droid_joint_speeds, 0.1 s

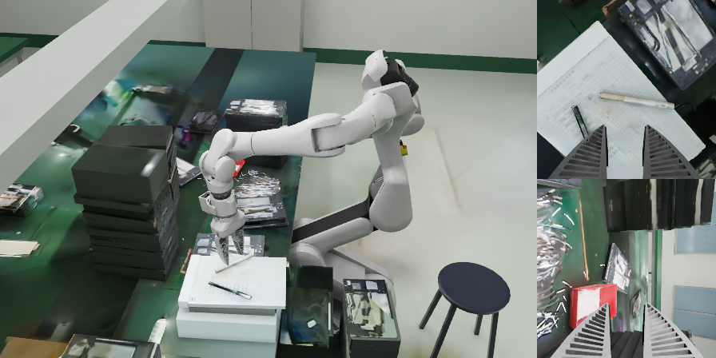R joints -115 -23 -16 -145 -89 -32 27, 452 -222 183, 94 -6 -34, 34 -2 94, 43. L joints -67 68 152 -96 -50 66 -56, 409 471 201, -9 -3 -100, -58 -81 8, 48. Camera 131 1625 1294, 12 -82 -56, -99 -14 0

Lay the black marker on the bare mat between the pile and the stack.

[0.00, 0.00, 0.00, 0.00, 0.00, 0.00, 0.00, 0.64, -0.03, 0.08, 0.00, 0.05, -0.01, 0.08, 0.05, 0.59]
